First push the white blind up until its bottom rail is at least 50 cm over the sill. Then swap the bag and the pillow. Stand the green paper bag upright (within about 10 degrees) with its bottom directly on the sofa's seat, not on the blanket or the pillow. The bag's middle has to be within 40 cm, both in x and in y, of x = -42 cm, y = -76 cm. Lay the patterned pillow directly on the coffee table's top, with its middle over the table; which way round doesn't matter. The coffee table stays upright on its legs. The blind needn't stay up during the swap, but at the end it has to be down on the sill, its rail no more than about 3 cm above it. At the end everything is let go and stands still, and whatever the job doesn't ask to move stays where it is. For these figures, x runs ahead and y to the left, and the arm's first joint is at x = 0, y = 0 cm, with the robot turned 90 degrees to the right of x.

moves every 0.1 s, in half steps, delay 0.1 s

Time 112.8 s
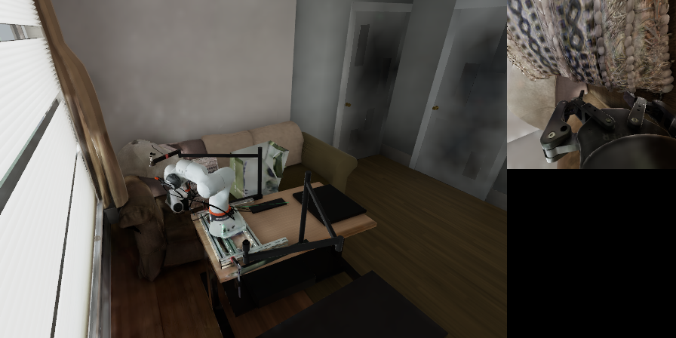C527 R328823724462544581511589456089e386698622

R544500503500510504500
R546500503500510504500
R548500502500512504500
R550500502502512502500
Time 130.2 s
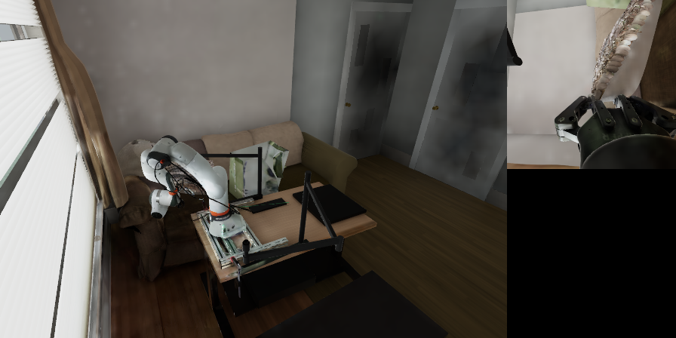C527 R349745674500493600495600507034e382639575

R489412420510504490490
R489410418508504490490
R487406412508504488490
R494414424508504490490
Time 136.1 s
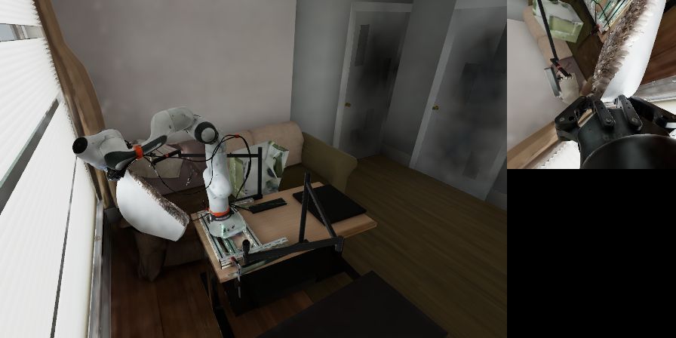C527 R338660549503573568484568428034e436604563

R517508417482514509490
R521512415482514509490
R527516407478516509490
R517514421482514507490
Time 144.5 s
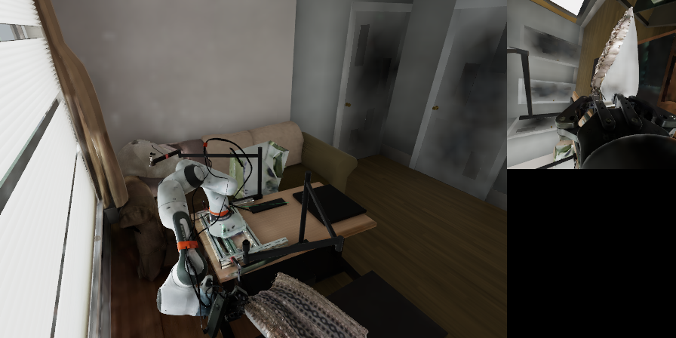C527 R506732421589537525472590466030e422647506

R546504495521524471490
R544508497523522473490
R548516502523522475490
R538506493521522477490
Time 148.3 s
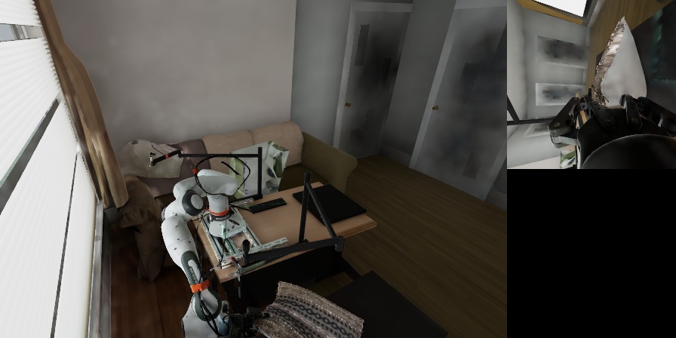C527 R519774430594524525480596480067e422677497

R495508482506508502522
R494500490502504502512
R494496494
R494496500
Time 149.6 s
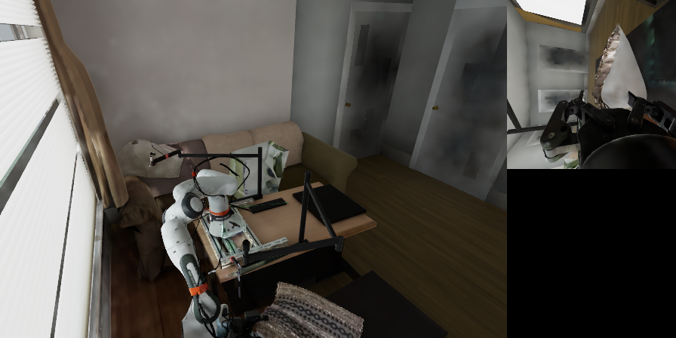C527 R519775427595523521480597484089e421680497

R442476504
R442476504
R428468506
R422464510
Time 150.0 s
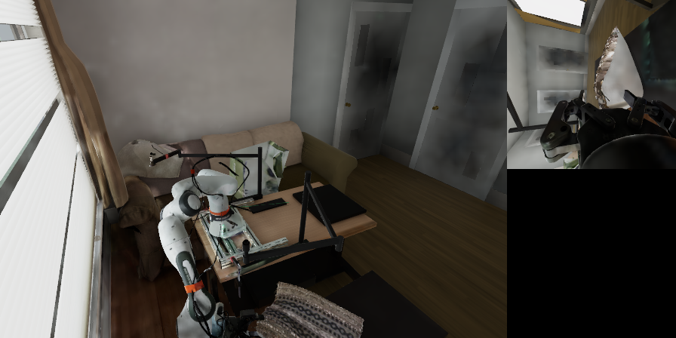C527 R513772426595525520479596484089e418677498

R440470514
R438470514
R442472514
R444474514
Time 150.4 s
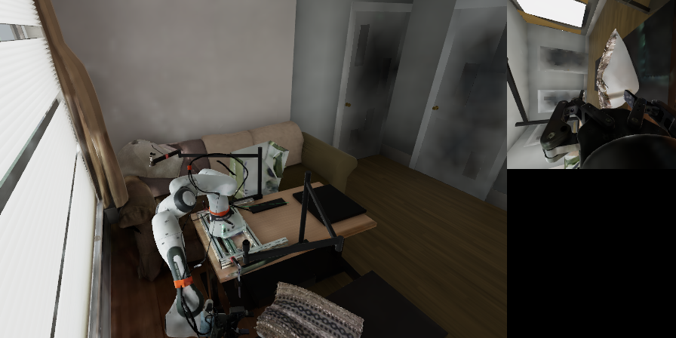C527 R501767426595524519479596483089e413673501

R458480511
R462482511
R468486511504494500500
R470486511504494500500
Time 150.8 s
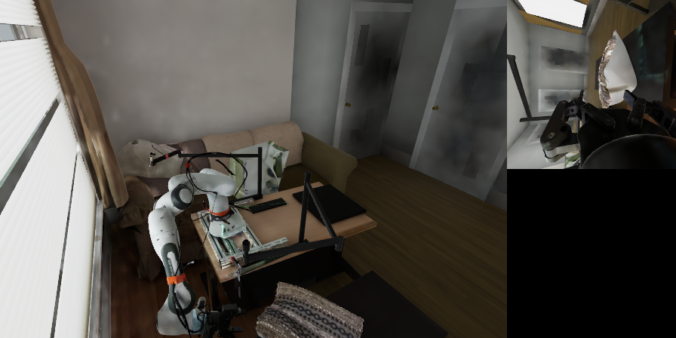C527 R496765426595524519479596483089e410671503

R472488511
R474490509
R474490509
R476490509
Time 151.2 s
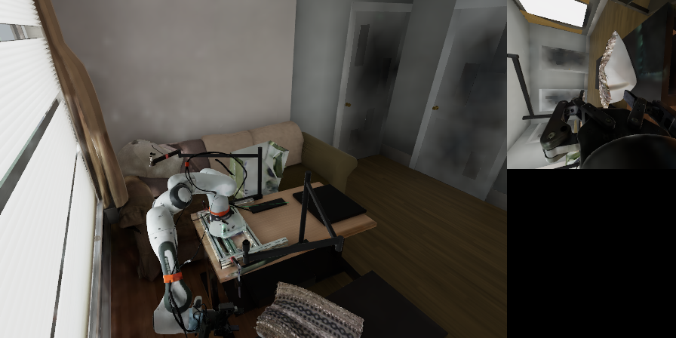C527 R493763427595524520479596483089e409670504

R476490509
R478492509
R484494509
R488496508
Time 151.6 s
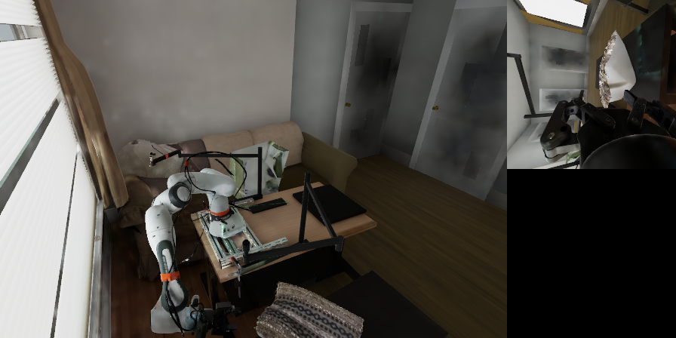C527 R490762427595524520480596483089e408670505

R492498508
R494500508
R496500504
hold
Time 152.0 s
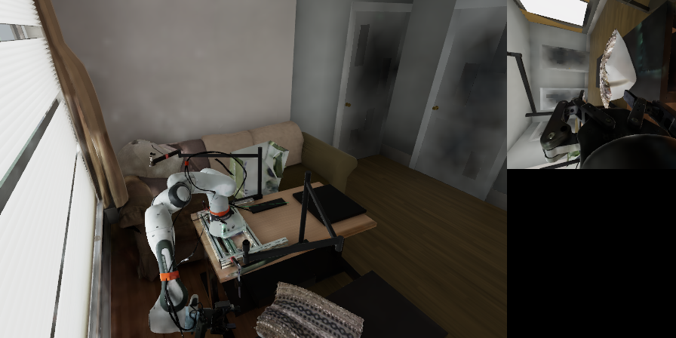C527 R489762428595523521480597484089e408669505

hold
R500502494
R500502494
R502502496
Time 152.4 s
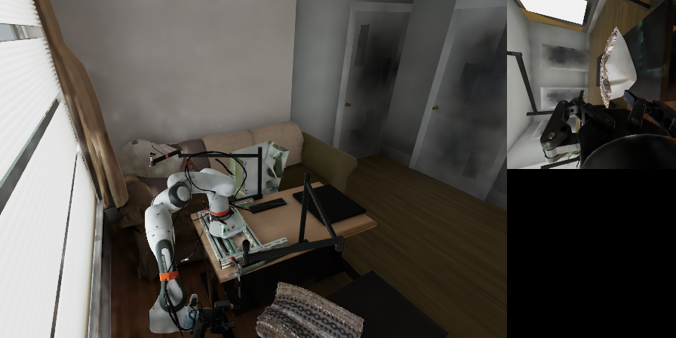C527 R489761428595523522480597484089e408669505

R502502496
hold
hold
hold
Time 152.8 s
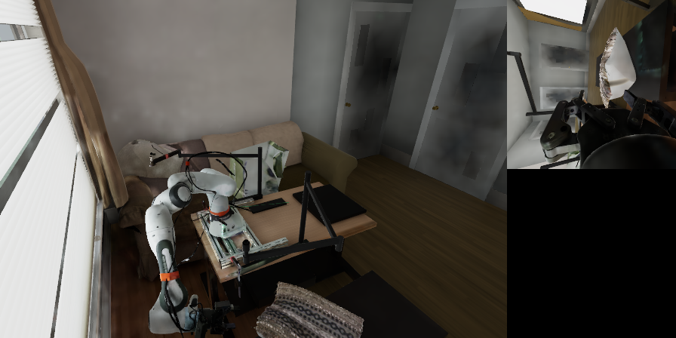C527 R489762428594524522479596484089e408669505

hold
hold
hold
hold
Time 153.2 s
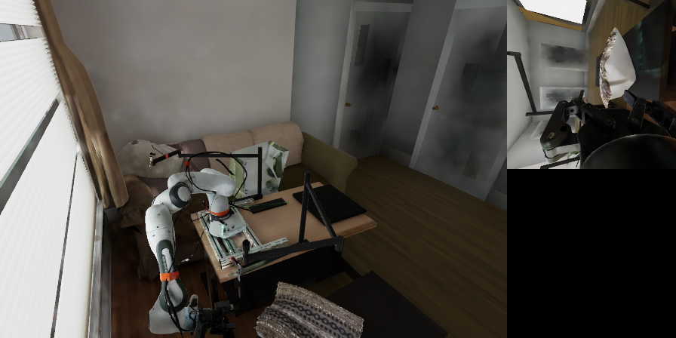C527 R489762428594524522479596484089e408669504

hold
hold
hold
hold
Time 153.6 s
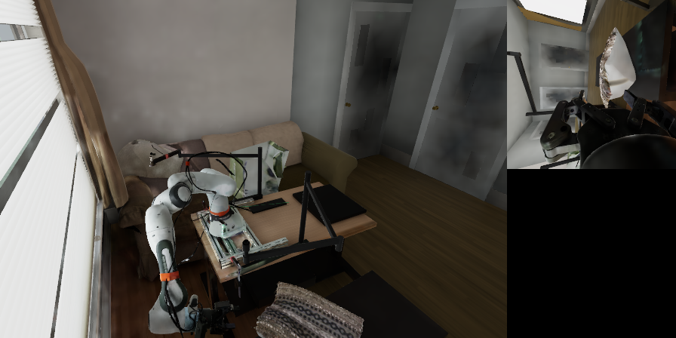C527 R489762428594524522479596484089e408669504

hold
hold
hold
hold
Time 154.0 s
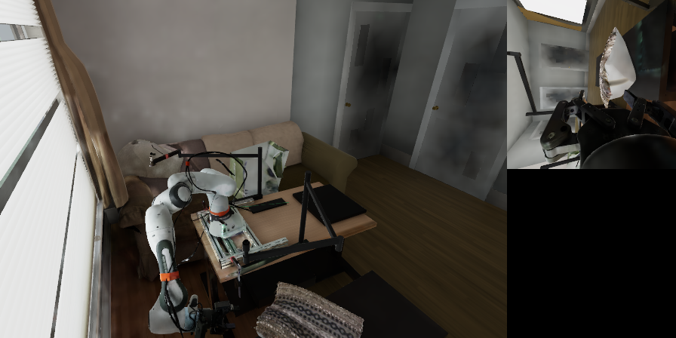C527 R489762428594524522479596484089e408669504

done
